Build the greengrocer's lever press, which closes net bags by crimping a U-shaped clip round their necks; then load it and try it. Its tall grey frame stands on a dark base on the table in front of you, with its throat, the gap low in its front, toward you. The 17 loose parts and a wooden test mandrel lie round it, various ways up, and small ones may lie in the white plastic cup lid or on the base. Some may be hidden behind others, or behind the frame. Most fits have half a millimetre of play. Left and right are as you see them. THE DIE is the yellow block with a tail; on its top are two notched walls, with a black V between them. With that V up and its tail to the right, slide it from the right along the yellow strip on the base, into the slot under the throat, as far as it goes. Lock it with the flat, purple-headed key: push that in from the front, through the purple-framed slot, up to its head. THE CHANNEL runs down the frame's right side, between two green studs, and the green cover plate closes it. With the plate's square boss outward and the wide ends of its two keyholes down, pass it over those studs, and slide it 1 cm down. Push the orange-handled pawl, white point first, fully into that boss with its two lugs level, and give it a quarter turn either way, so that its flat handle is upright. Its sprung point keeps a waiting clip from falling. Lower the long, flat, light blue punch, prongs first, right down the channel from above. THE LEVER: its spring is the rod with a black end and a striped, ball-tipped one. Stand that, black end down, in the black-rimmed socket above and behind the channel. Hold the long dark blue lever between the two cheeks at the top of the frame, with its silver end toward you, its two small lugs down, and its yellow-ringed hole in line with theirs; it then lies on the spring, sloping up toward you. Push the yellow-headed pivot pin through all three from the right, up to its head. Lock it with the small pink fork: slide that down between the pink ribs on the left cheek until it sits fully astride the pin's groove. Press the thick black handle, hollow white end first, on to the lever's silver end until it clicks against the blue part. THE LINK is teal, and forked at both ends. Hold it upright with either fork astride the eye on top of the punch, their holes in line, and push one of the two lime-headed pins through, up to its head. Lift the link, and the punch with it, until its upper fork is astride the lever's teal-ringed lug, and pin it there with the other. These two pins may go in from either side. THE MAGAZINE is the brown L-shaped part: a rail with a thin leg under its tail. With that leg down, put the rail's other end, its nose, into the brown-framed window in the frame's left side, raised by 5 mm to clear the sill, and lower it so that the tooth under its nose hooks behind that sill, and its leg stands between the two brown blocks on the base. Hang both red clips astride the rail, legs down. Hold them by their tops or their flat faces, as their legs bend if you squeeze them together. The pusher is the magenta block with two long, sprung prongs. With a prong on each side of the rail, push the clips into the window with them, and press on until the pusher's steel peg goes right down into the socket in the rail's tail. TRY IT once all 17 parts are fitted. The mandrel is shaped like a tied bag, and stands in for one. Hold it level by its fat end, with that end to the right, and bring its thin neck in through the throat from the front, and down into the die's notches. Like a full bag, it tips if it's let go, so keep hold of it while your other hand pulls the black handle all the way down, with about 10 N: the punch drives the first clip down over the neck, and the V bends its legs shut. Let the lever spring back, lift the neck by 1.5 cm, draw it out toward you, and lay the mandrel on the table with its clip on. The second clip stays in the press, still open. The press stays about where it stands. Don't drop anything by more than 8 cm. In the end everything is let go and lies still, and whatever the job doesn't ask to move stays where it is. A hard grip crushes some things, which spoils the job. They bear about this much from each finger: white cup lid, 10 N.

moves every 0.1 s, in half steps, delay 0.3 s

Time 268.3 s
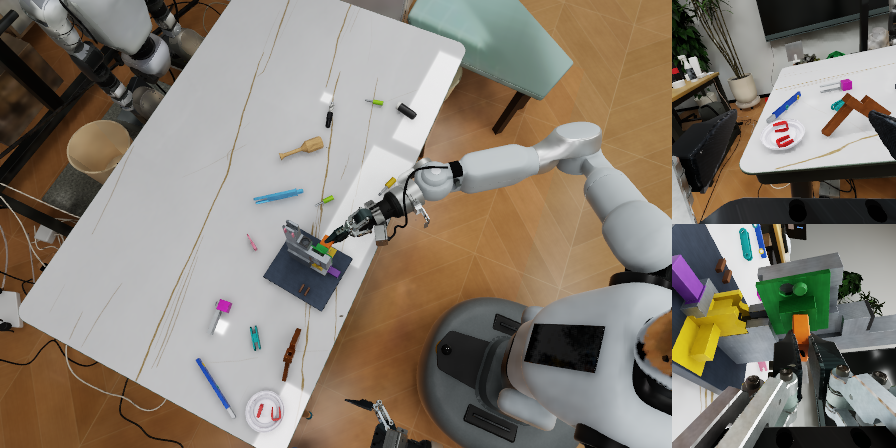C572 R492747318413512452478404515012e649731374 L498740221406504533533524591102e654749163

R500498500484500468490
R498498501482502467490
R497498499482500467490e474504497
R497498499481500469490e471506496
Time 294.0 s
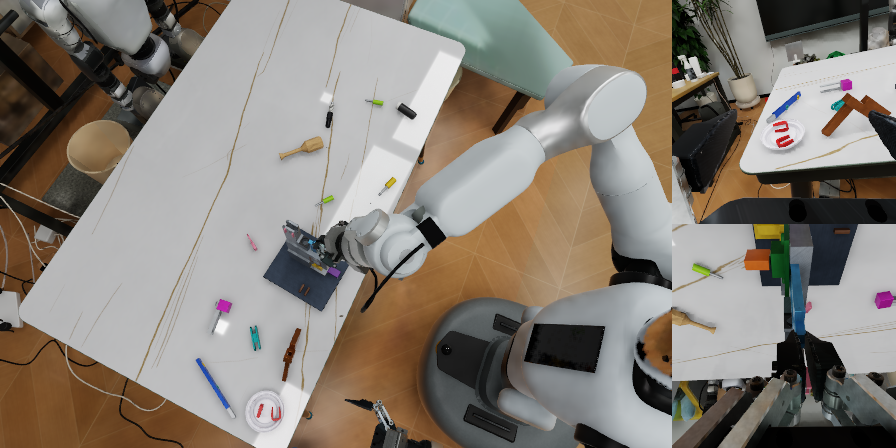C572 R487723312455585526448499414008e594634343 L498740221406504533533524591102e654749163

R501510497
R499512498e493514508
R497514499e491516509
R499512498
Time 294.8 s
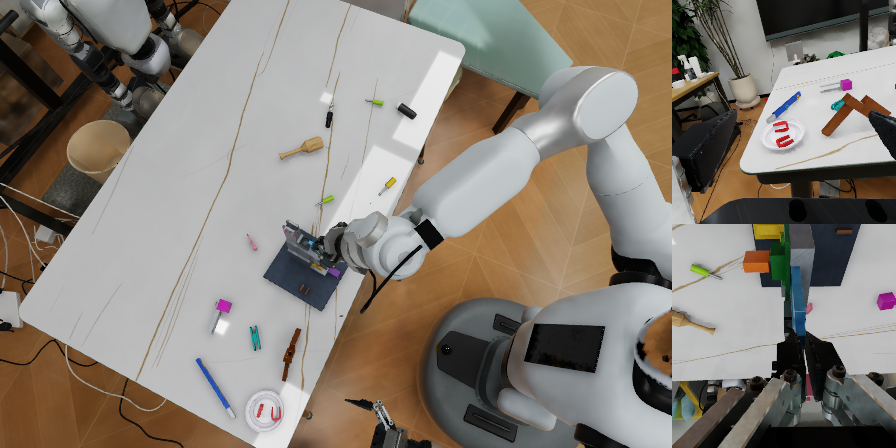C572 R487725312455585526448499414008e593636344 L498740221406504533533524591102e654749163

R503508496
R501510497
R501512497
R499514498
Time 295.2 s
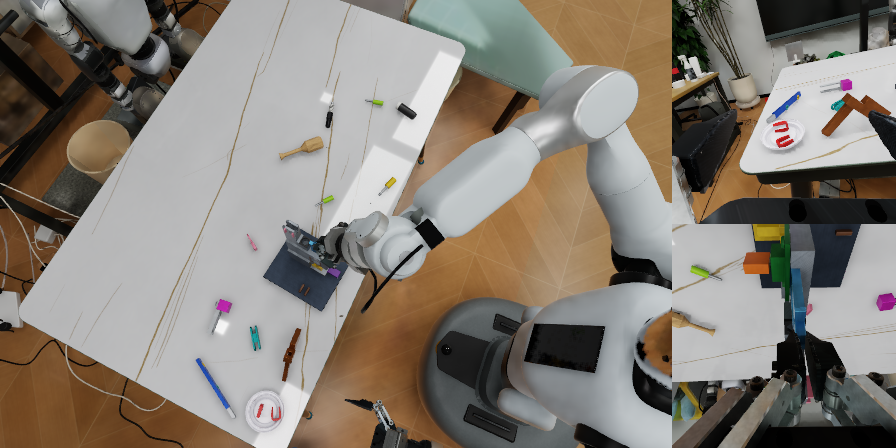C572 R487725312455585526448498414008e593636345 L498740221406504533533524591102e654749163

R499514498
R499514498
R500512500
R502512499
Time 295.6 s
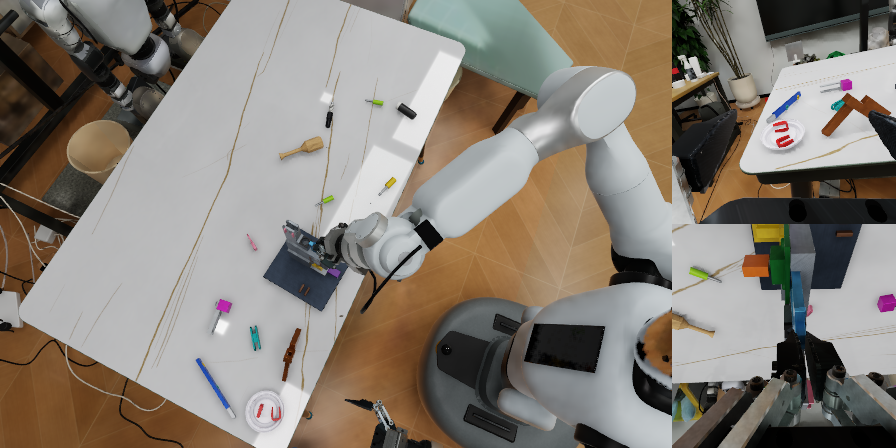C572 R487727312455585526448498415008e593636345 L498740221406504533533524591102e654749163

R504510498e497512508
R504510498e497512508
R505508496
R503508496
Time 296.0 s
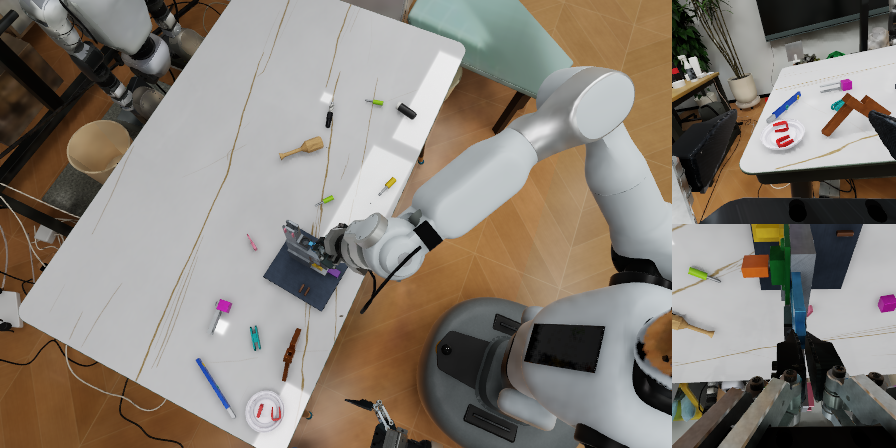C572 R487727312454585526448499414008e593637345 L498740221406504533533524591102e654749163

R503508496
R501508497
R501508497
R502508499
R502506499
R502506499
R504506498
R504508498
R501506497
R501506497
R501504497
R503504496
R503504496
R500500500
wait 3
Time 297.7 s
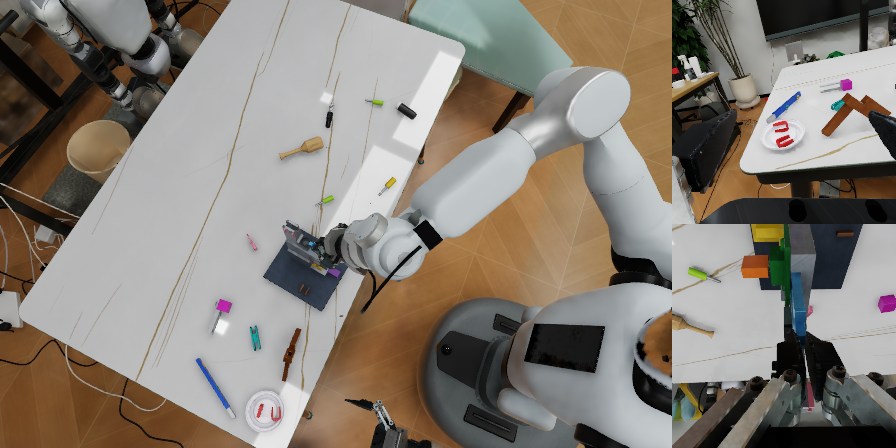C572 R487727312455585526448498414008e592638346 L498740221406504533533524591102e654749163

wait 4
R502506499
R502512499
R502514499
R502520499
R504518498
R502512499
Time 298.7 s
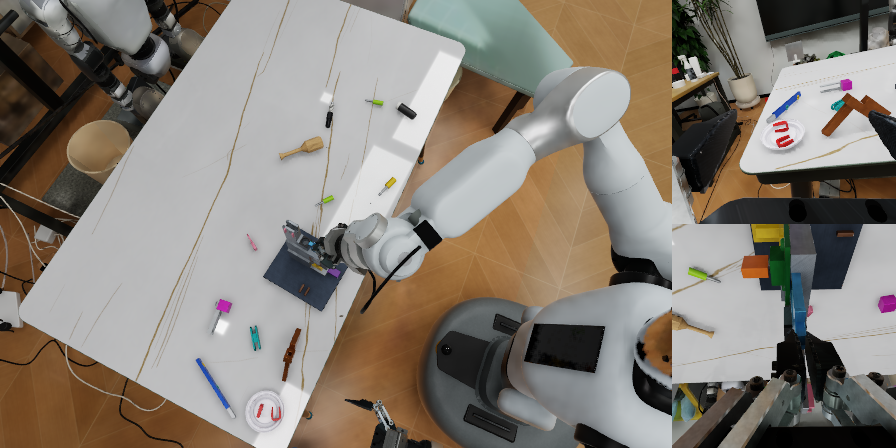C572 R487729312455585526448498414008e592638346 L498740221406504533533524591102e654749163

R502512499
R502514499
R502512499
R502512499
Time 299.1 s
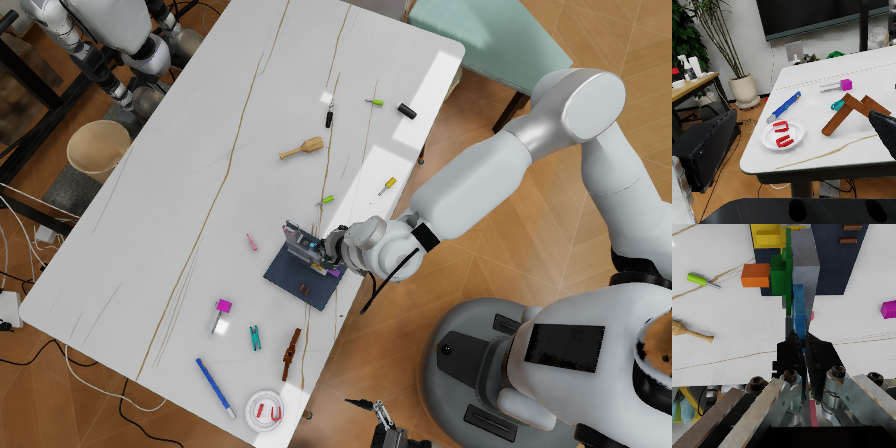C572 R487732312455585526448499414008e591639346 L498740221406504533533524591102e654749163

R504514498
R504512498e495514509
R504514498e495516509
R504514498
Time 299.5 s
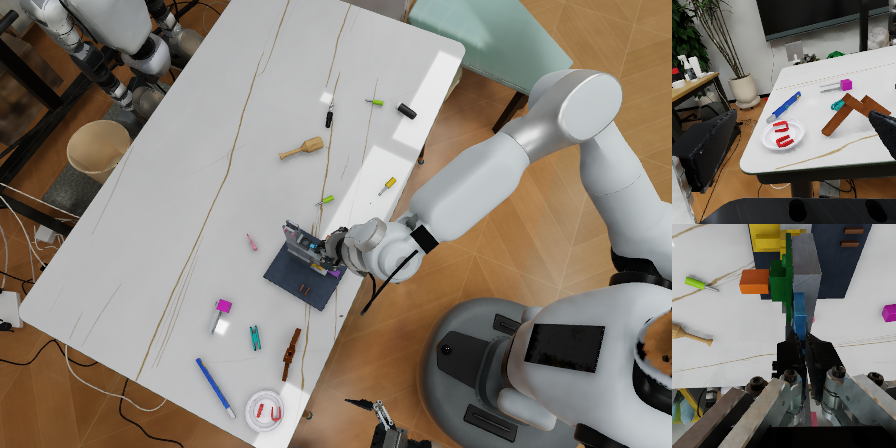C572 R488734312455585526448499414008e591641347 L498740221406504533533524591102e654749163

R502510499
R502508499
R502508499
R500508500
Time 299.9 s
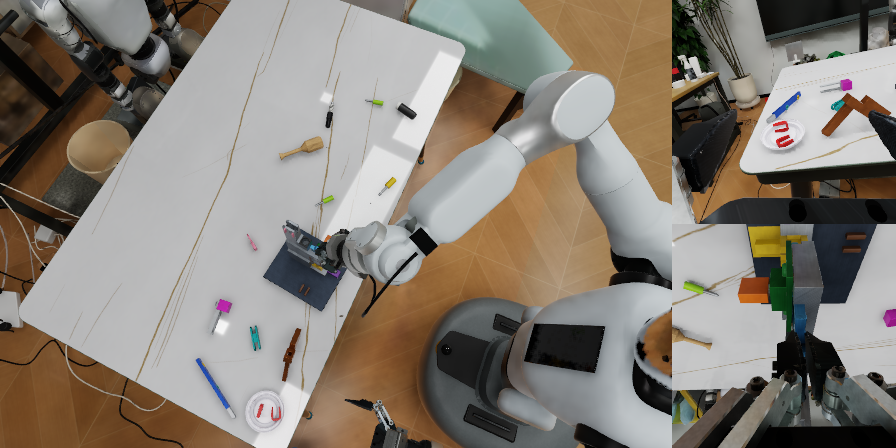C572 R488737312455585526448499414008e590642347 L498740221406504533533524591102e654749163

R500508500
R500504500
hold
hold
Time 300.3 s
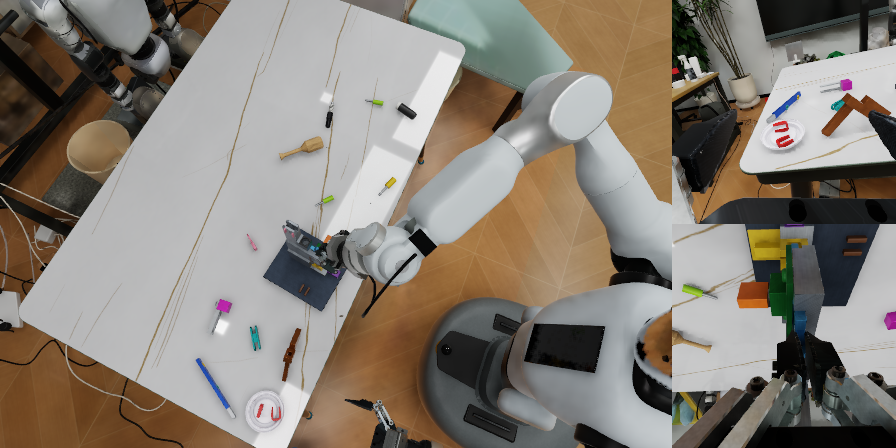C572 R488738312455585526448499414008e589643347 L498740221406504533533524591102e654749163

hold
R500500500500500500514
R500500500499500498509
R501500502499500498505
hold
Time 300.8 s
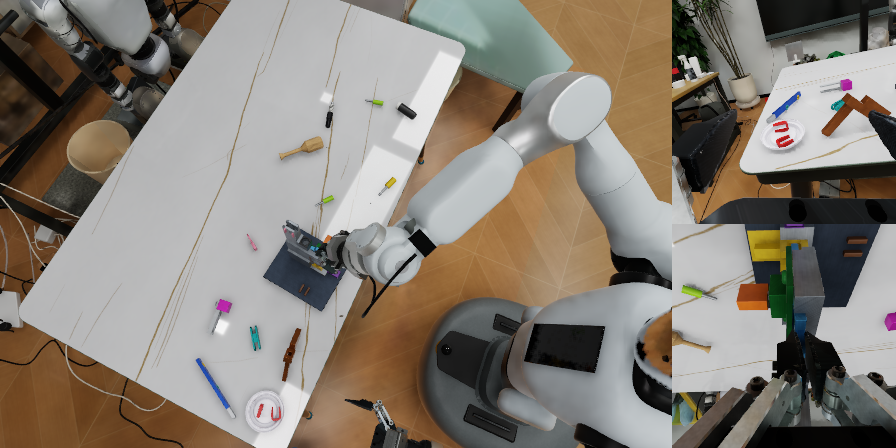C572 R488738312455585526449499414011e589643347 L498740221406504533533524591102e654749163

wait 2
R508484498
R516468492
R516460519496514502500
R514466549490528503500
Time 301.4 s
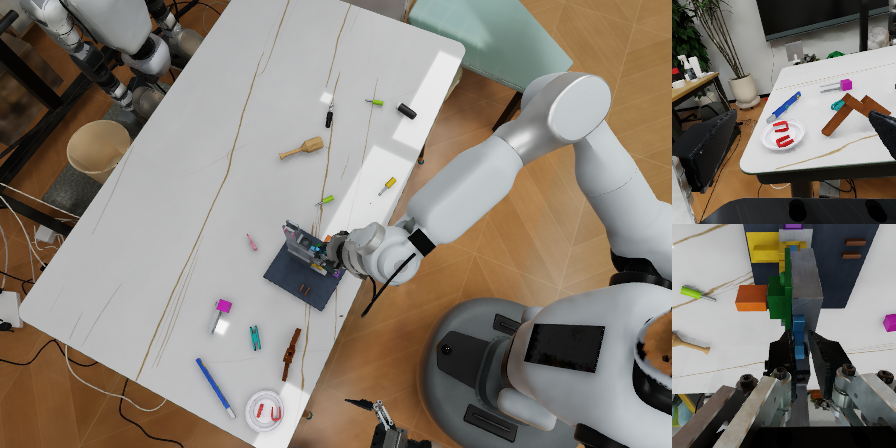C572 R489737311456586525448499414017e591642348 L498740221406504533533524591102e654749163

R498498597488536503500
R482522642492538502500
R478540648491536500506
R480538643490534503506
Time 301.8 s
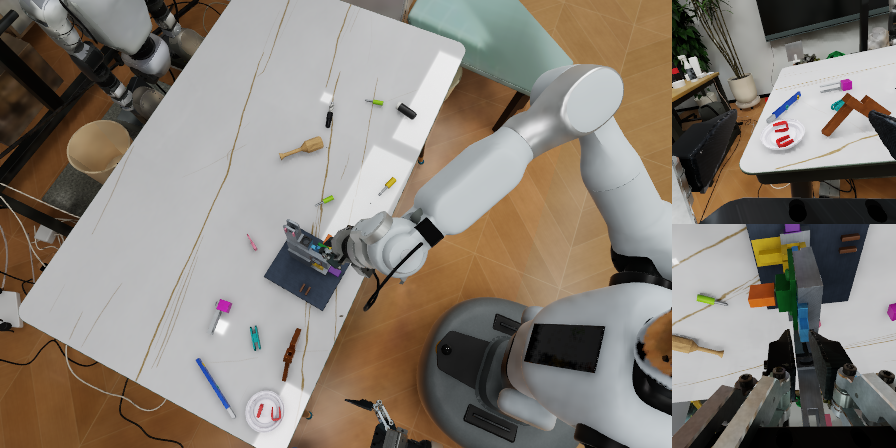C572 R490733323459587528434492426017e594643352 L498740221406504533533524591102e654749163

R485530645490534503507
R491528648490534503500
R497522646488536503506
R502520648487536502500
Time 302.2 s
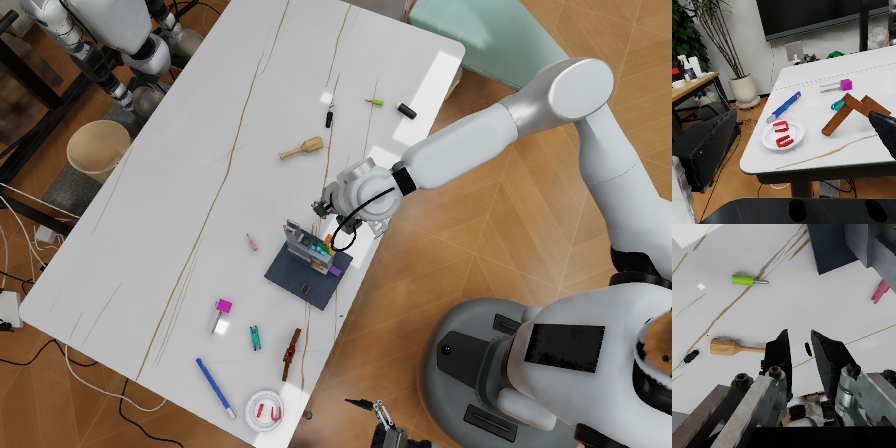C572 R487740349465589530419488442023e596649359 L498740221406504533533524591102e654749163

R509518649489536501506
R516516650490538503500e509544527
R525518650488540503500e509548527
R530522645488540503500
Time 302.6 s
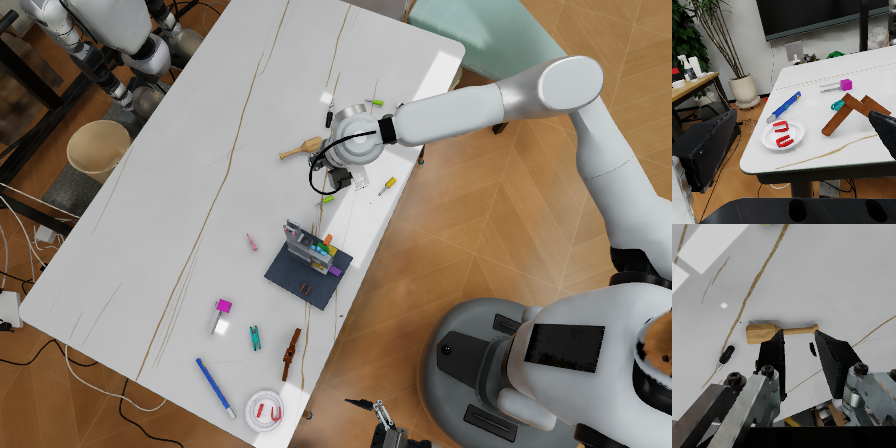C572 R488745381472591531407483467030e599657365 L498740221406504533533524591102e654749163

R532536636487540502500
R533548628487540502500
R523560598490534503500
R510562566493528503500
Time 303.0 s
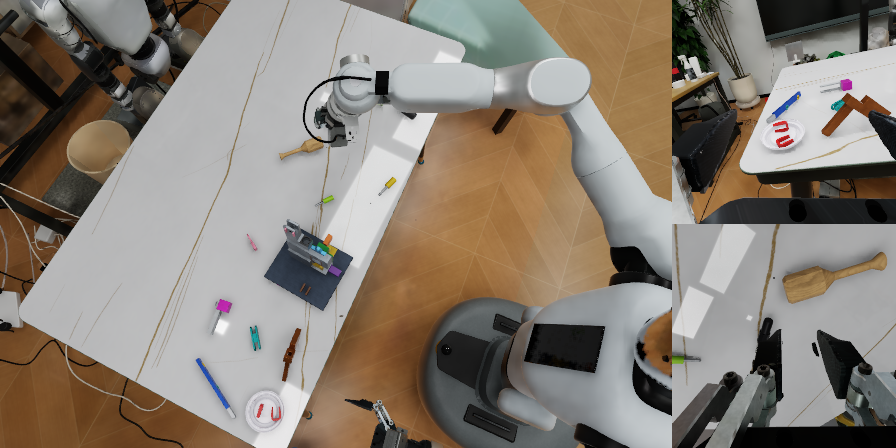C572 R493750406478593529402480492032e599665368 L498740221406504533533524591102e654749163

R497548530496514502500
R495534518
R493514508
R496504500
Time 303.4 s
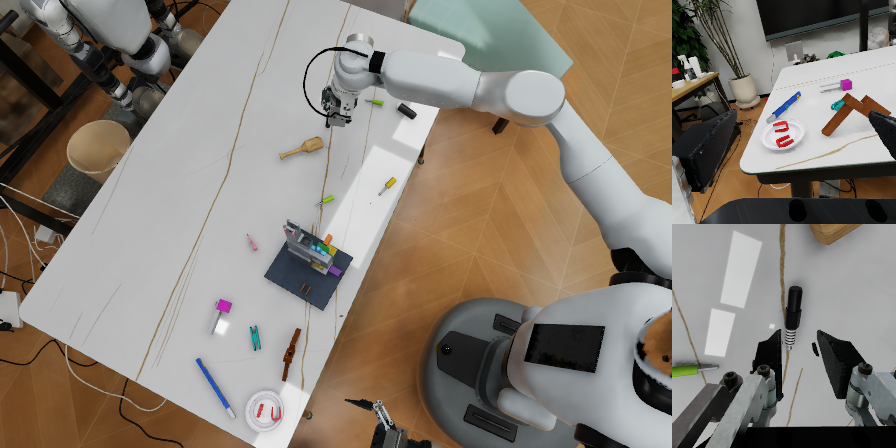C572 R497763421483595528403479512032e595674368 L498740221406504533533524591102e654749163

R496498497
R496498497
R496498497
R497498499
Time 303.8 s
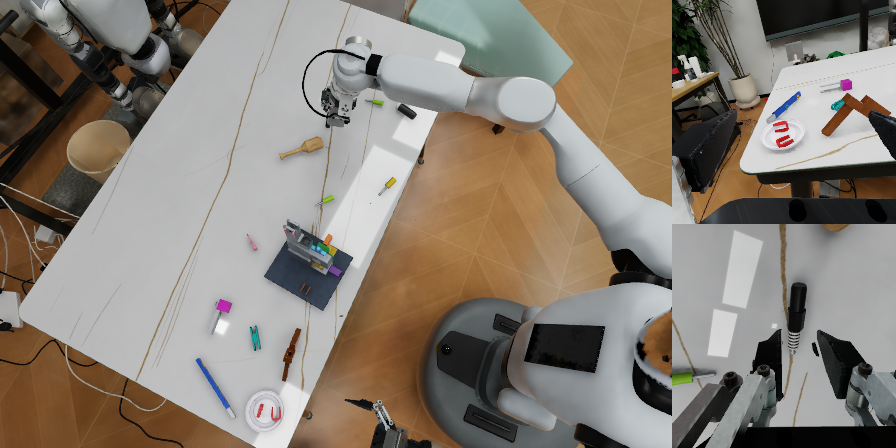C572 R496765422482594528403479512032e593678367 L498740221406504533533524591102e654749163

R497498499
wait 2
R497516504498500501500
R499532507496498500500
R502544513
R499542516
R496532511
R497524508
R500512504500502500469
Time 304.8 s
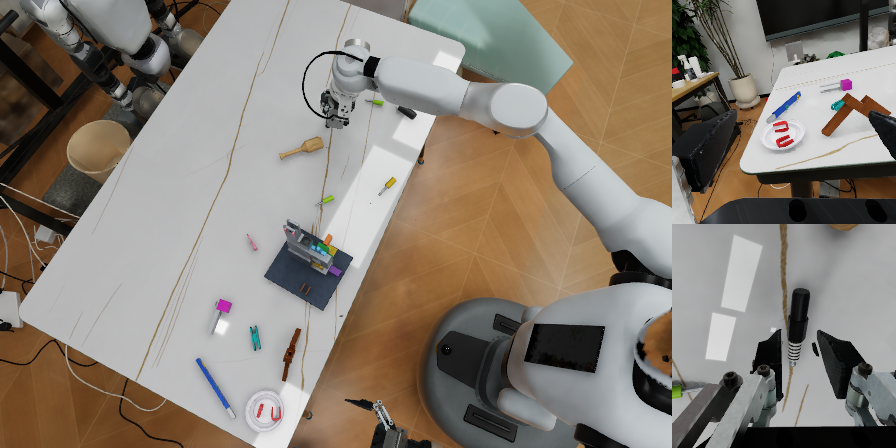C572 R495771423482595526403479511032e591681366 L498740221406504533533524591102e654749163

R501506502500500500469
R501502502500500500479
R503502501500500500484
R503502501500500500484
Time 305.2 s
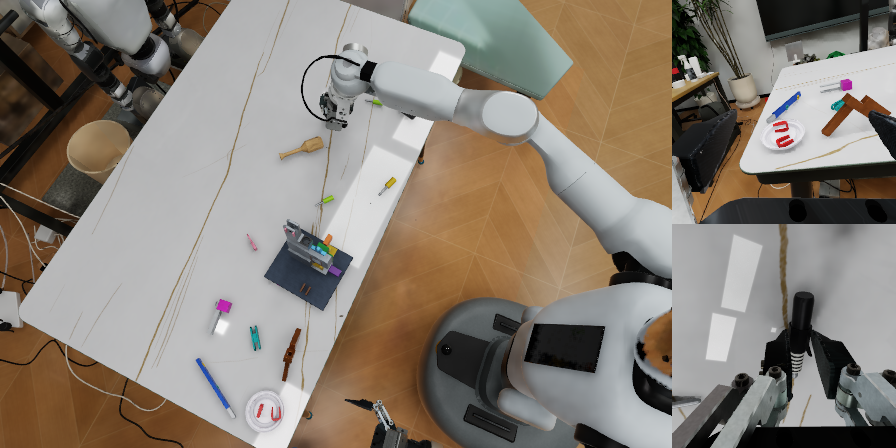C572 R495774424482595526403479512017e589683364 L498740221406504533533524591102e654749163

R503502501500500500484
R504502503
hold
hold
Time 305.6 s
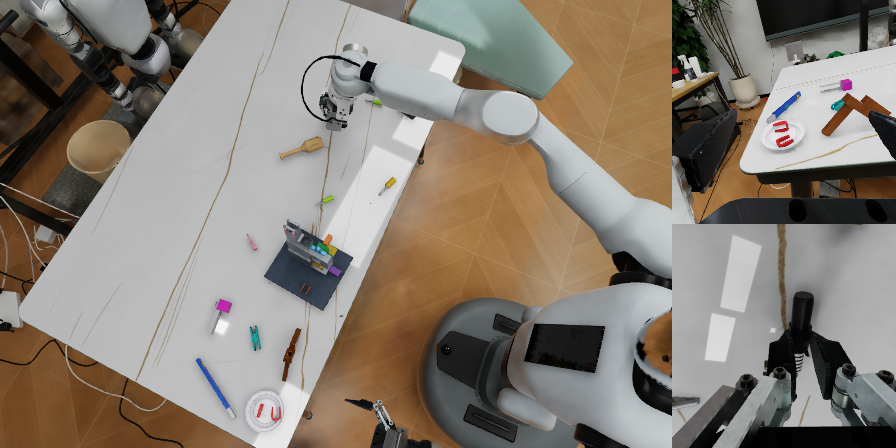C572 R495774424482595526403479511017e589683364 L498740221406504533533524591102e654749163

hold
R501484502
R501466502
R499440489507494505490
R499426476513486514490
R504426434518476518490
R505434395520472519490
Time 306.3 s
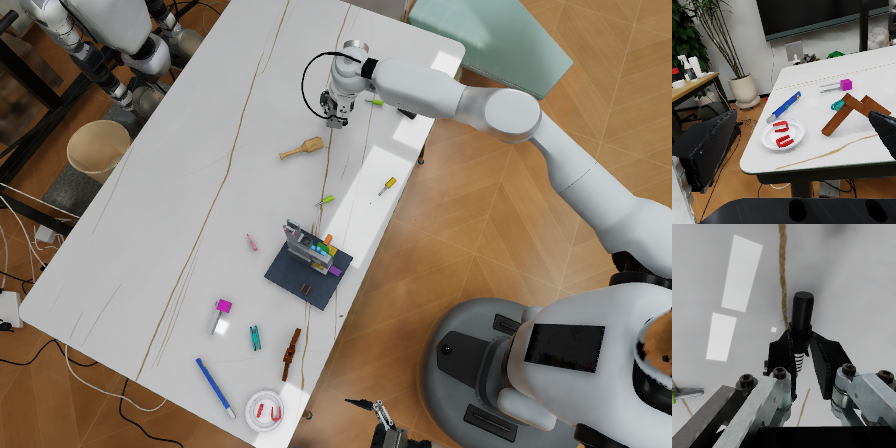C572 R496766425479593529404475510017e597677369 L498740221406504533533524591102e654749163

R507438361523466520490
R510440351524464522490
R513446347525464524490e585496525
R513448347527464525490e570508522
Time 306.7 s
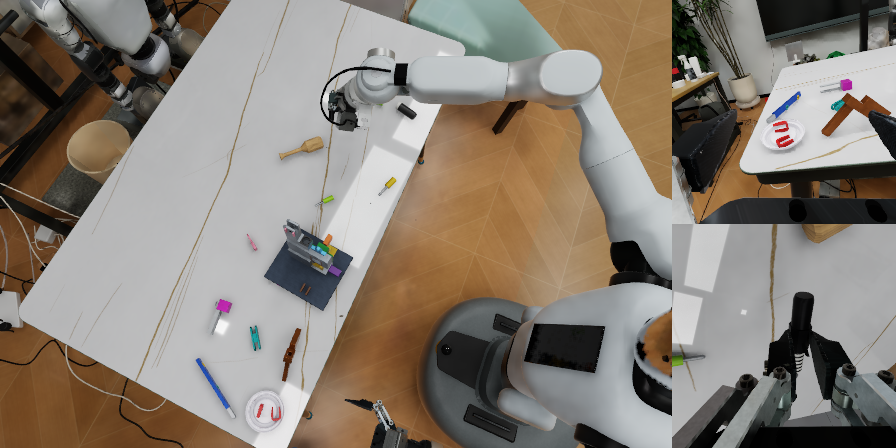C572 R497750409459582540409461488017e617667377 L498740221406504533533524591102e654749163

R510452340528464526490
R508450341529462528490
R510456346529460528490
R508460350532462529490e507520505
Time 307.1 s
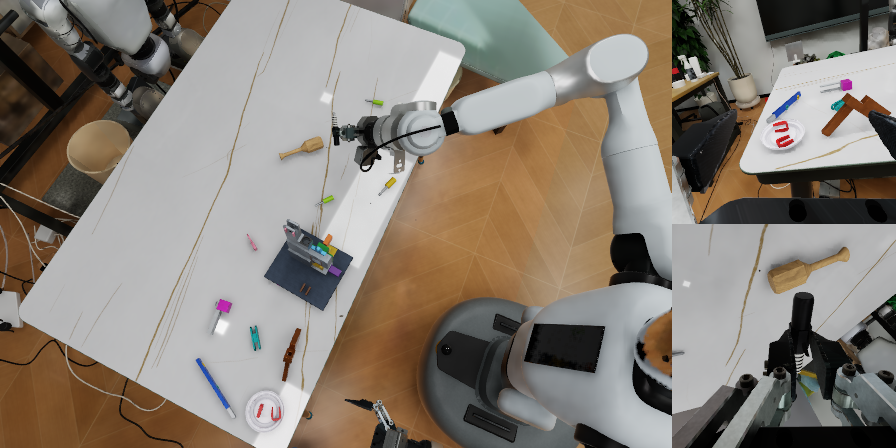C572 R498739385438565544421451463017e629665381 L498740221406504533533524591102e654749163

R500460353535460532490e487530506
R497464355533458533490
R488464368535460532490
R480466376538460533490e462538499
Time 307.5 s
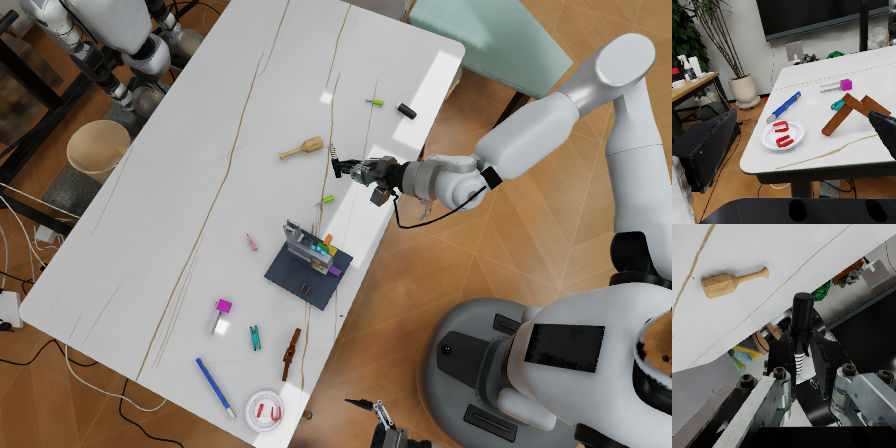C572 R498726353412533535452450428017e630667382 L498740221406504533533524591102e654749163

R466464388540456536490e469560504
R455468402540456536490
R441470424543458539490
R435480443543460539490e475566499
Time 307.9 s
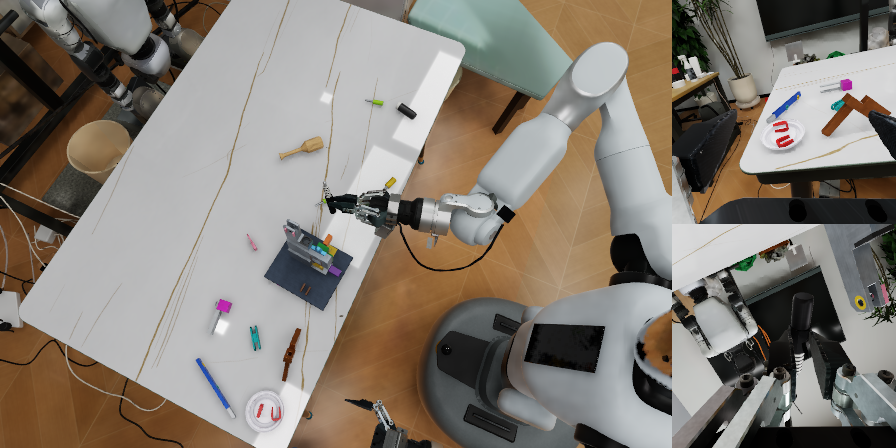C572 R493717330401504513486463408017e624673382 L498740221406504533533524591102e654749163

R448514479533470531490e493588503
R462536499525478524490
R480542510513492509490
R490530516
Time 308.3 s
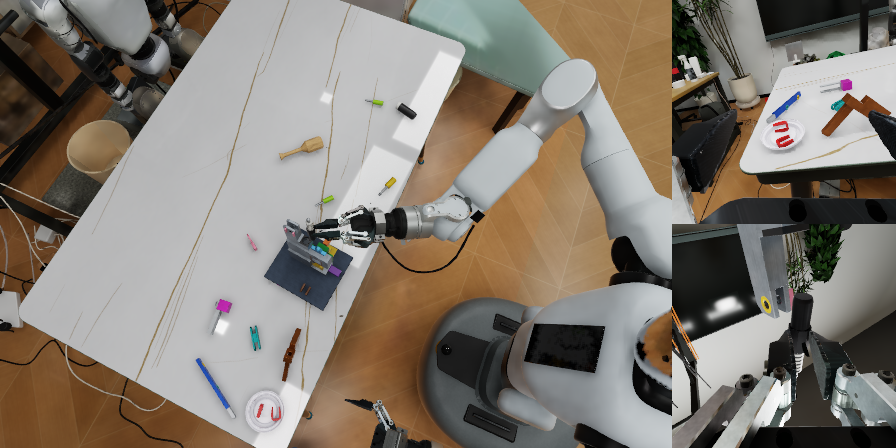C572 R483712313405477480523492403017e620684381 L498740221406504533533524591102e654749163

R496508500e509534500
R496502497e509528500
R499498503
R499496503
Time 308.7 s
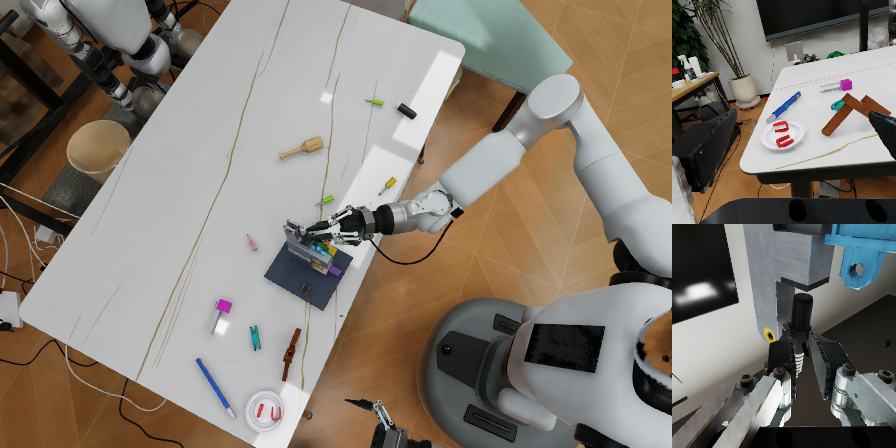C572 R481719314407475475527499404017e620694381 L498740221406504533533524591102e654749163

hold
hold
hold
hold
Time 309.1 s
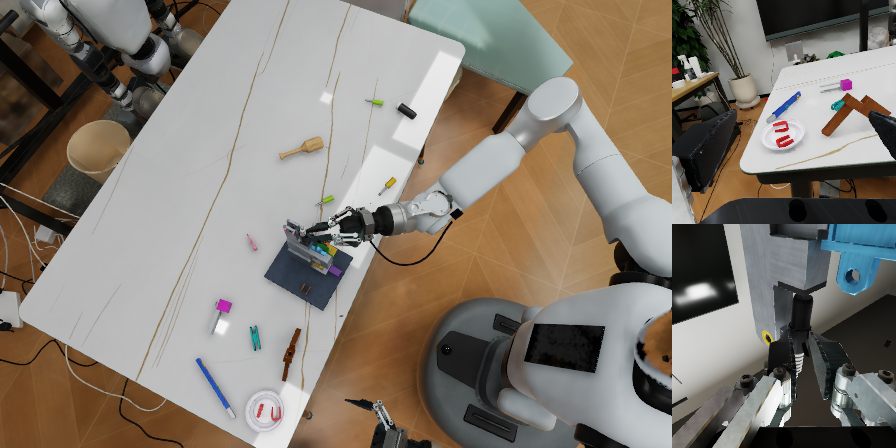C572 R481719314407474475526499404017e621697382 L498740221406504533533524591102e654749163

hold
hold
hold
R500502500503498501490
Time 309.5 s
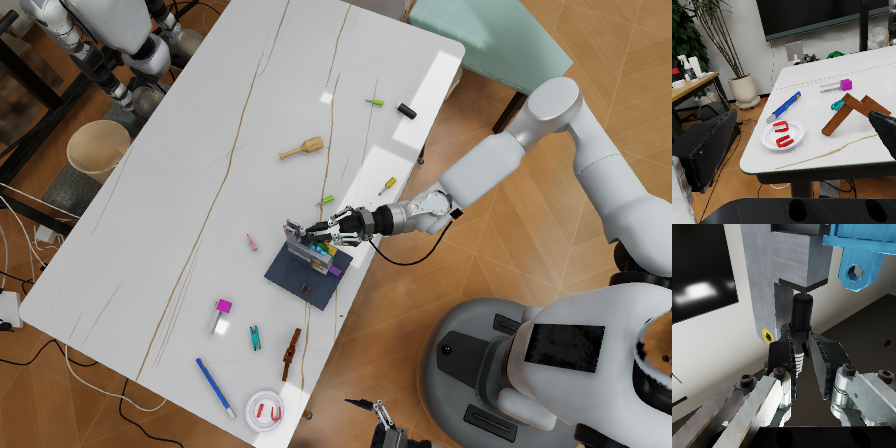C572 R481718315407474475526499404017e621697382 L498740221406504533533524591102e654749163

R503506501507498501490
R502510504507500501490e519526502
R501512502506500499490e522536500
R501510502
R498506501
R500506500
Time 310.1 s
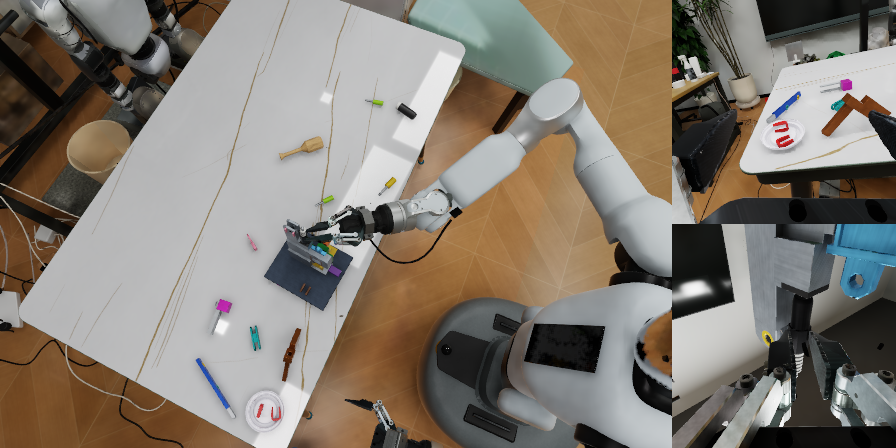C572 R481720315407475473527503404017e623699382 L498740221406504533533524591102e654749163

R500508500e516536497
R502510495e520544495
R503512501
R501514497
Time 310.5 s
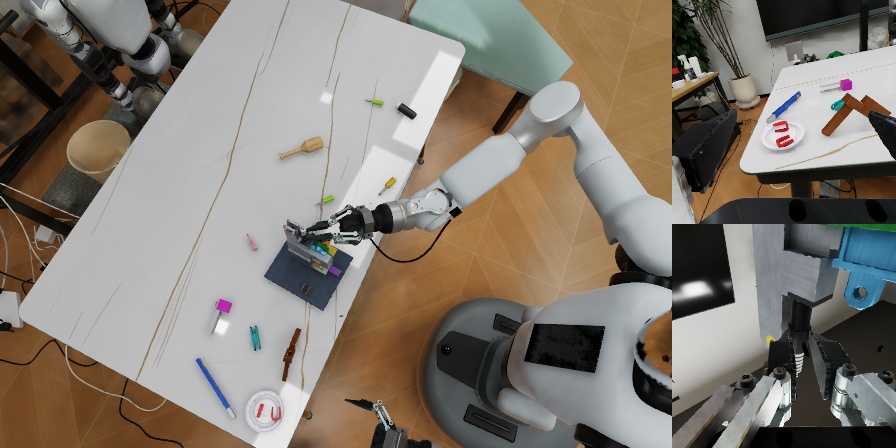C572 R481721315407475473527504404017e625703382 L498740221406504533533524591102e654749163

R500518496
R497520495e508534494
R494524496e509540491
R496522502
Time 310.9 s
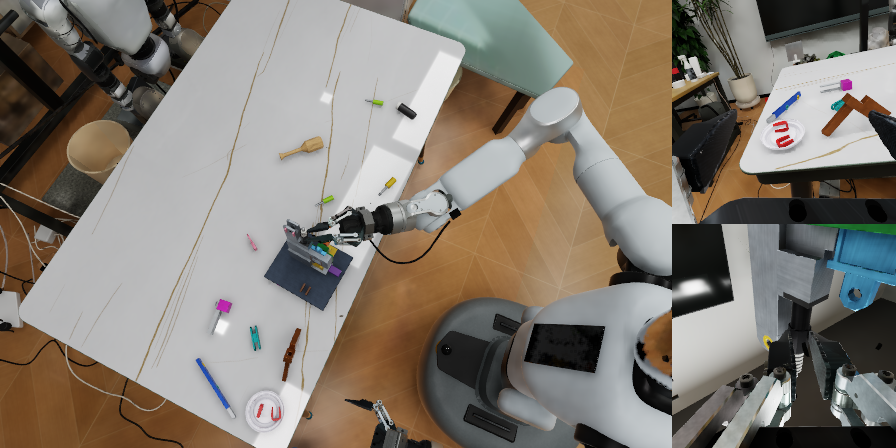C572 R481721315407474473527504404017e627708381 L498740221406504533533524591102e654749163

R497522504
R501520502
R504520503e516522497
R505520502e518528496
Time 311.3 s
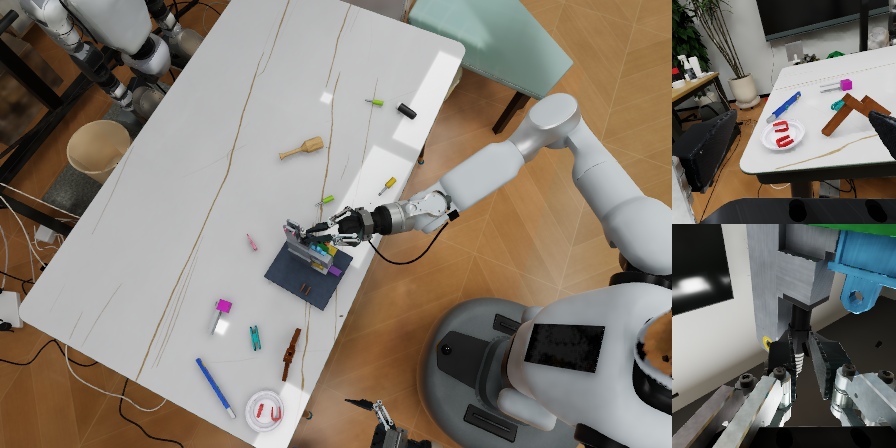C572 R481721315408473473527504404017e628712380 L498740221406504533533524591102e654749163

R504520500
R501518497
R500518496
R498518496e508520494
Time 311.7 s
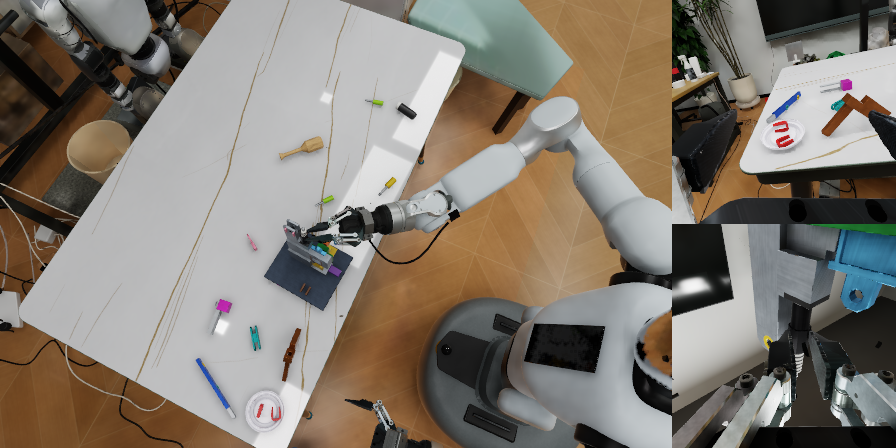C572 R481721315408473473527504404017e630715380 L498740221406504533533524591102e654749163

R499518498e510524493
R499516498
R501516497
R501516497
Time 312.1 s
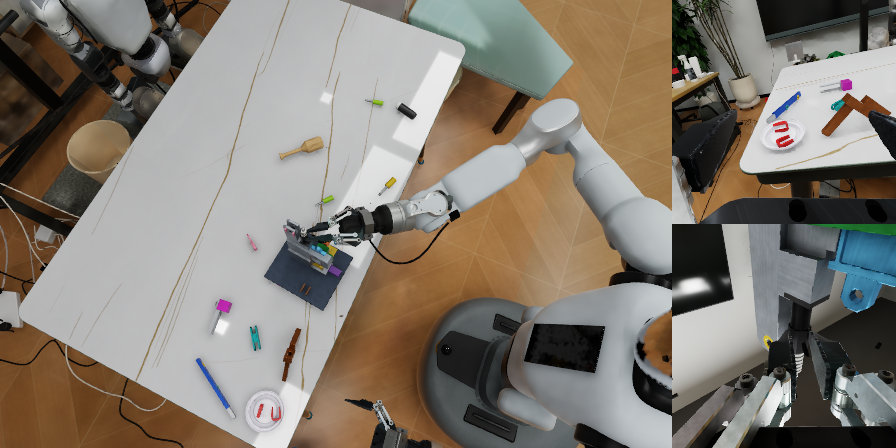C572 R481721315407473473527504404017e631716379 L498740221406504533533524591102e654749163

R501516497
R501516497
R501516497
R500500500500500500490
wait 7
R502502499
R503506496501498497490
R499508498
R497506499
R499506503e509516496
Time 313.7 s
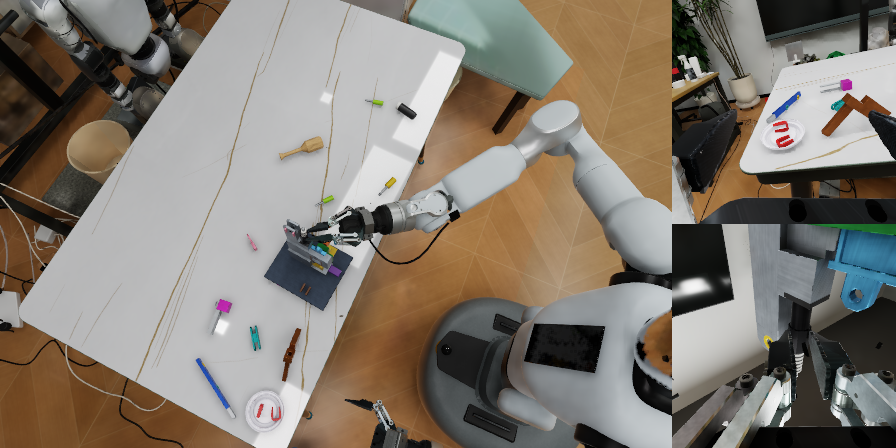C572 R481721315407474473527504404017e632718379 L498740221406504533533524591102e654749163

R502506504e513518496
R505506502
R505506497
R502508495
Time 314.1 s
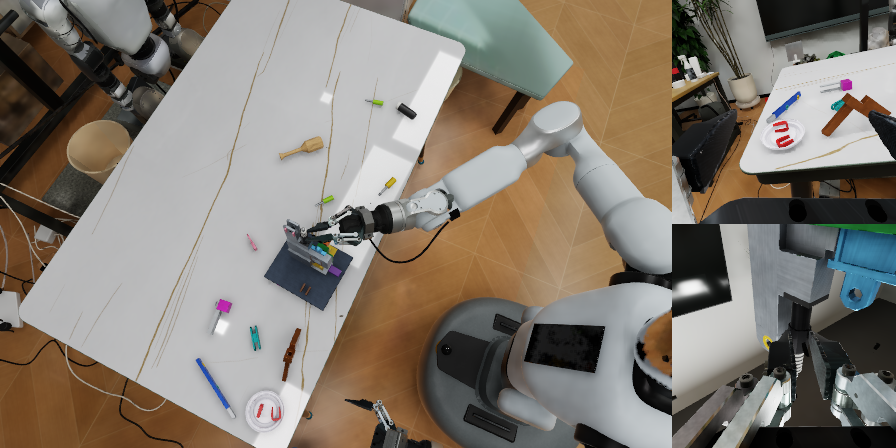C572 R481721315408474472528504404017e633719379 L498740221406504533533524591102e654749163

R498502496
R496500495
R494500496e500522491
R496500500e505522491
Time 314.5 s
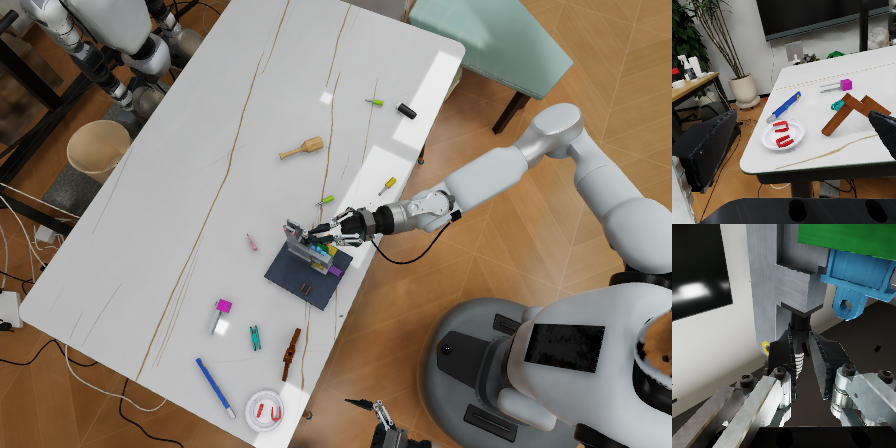C572 R482723315407476472528504404017e634720378 L498740221406504533533524591102e654749163

R499504503
hold
R501500502
R500500500
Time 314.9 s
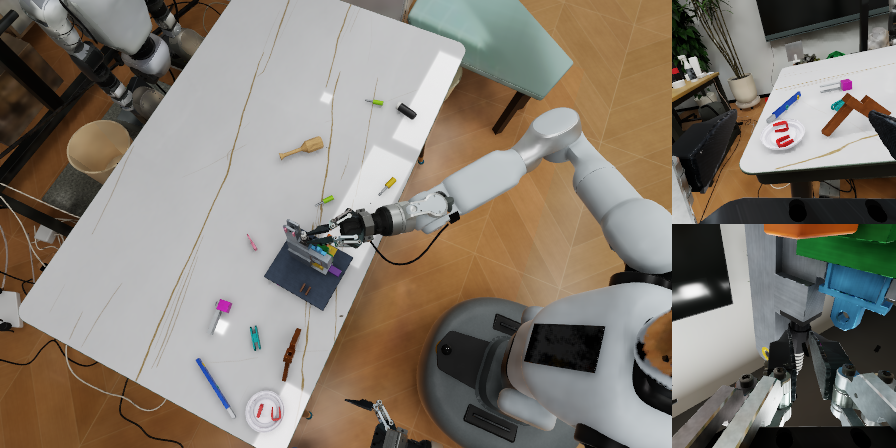C572 R481725314407476472528504404017e634723377 L498740221406504533533524591102e654749163

R498502501
R500500500
R500500500
hold
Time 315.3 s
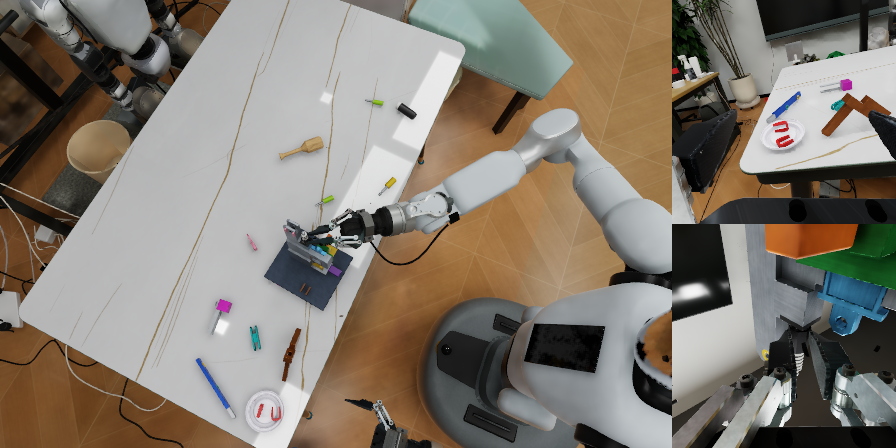C572 R481726314407476472528504404017e634723377 L498740221406504533533524591102e654749163

hold
hold
hold
hold
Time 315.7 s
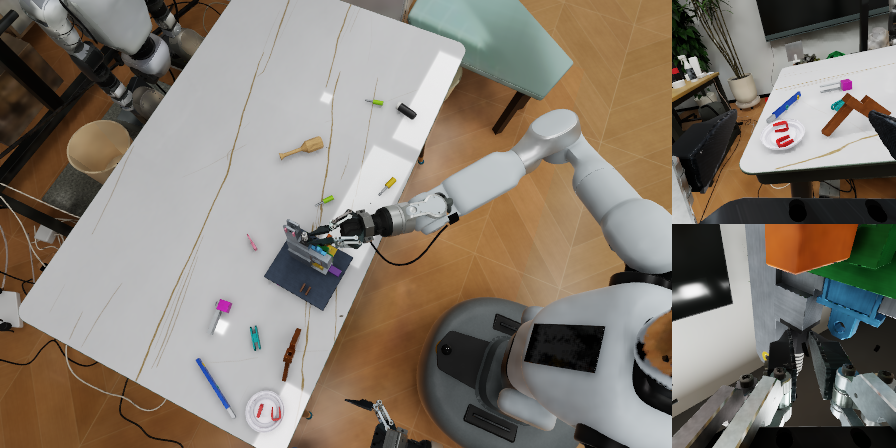C572 R482726315407475472528504404017e634724377 L498740221406504533533524591102e654749163

hold
R500498500499500498514
R500498500499500498509
R500498500502500499506
R501494497
R501496497
hold
R519502507 L479508503499502498486
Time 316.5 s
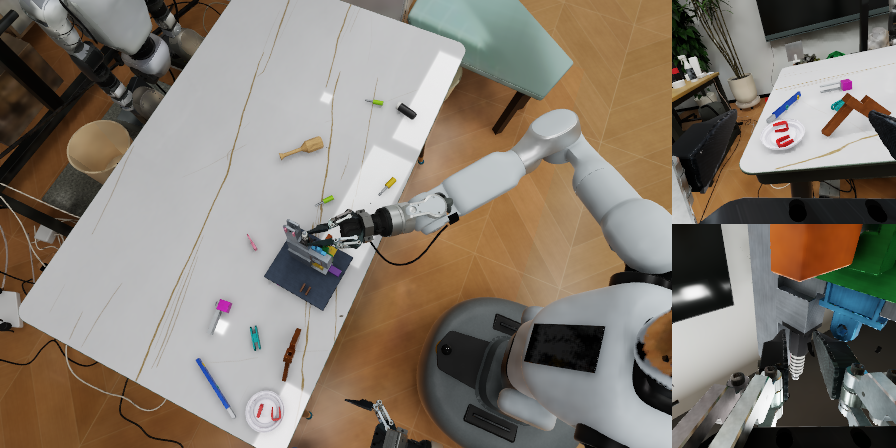C572 R481726315407476472528504404025e634723377 L498740221406504533533524591102e653749163

R537508511 L461514506500504496486
R555514503480500492500 L419526508497510488476e381540442
R565514491462498485500 L388538512496518482483e336546432
R550506478441498479512e548526490 L366540502493524477475
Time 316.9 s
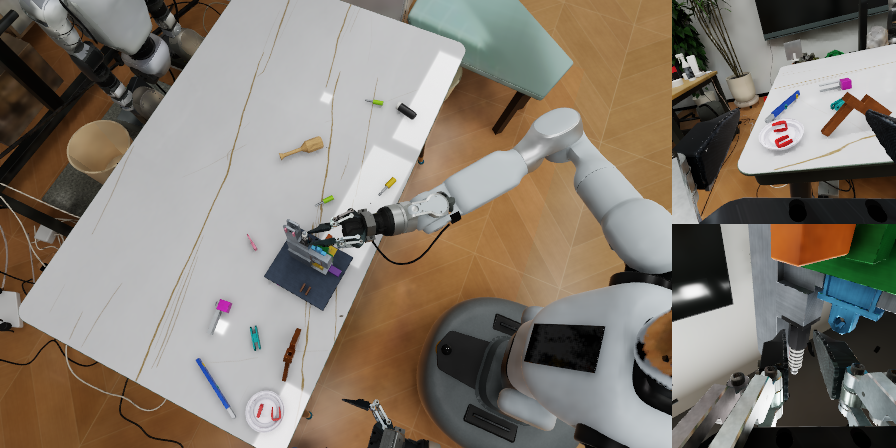C572 R485727316407476472527504404025e638723378 L495741222406506534535523591090e645752160

R528502475429500477512e533540482 L359546492492528469483
R521502470423498475521 L352540483491530467475
R518504473423498475515 L352542478492530464483
R517502481424498476521 L357554484492528464475e302404449
